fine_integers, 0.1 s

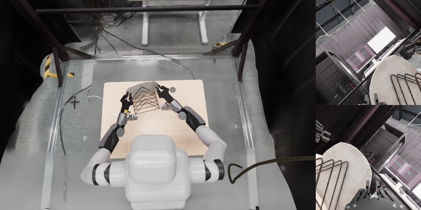R 554 -27 197, 74 65 17, 41 -63 66, 14. L 509 172 195, 95 -27 17, -9 -74 -66, 13. Camera -8 6 1379, 34 -2 -94, -4 -100 1
55406,-2684,19678,15101,13399,23978,1355,50941,17194,19538,-15955,8840,-21104,1349

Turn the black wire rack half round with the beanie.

55389,-2677,19698,15128,13388,23958,1330,50988,17415,19676,-15945,8773,-21081,1260
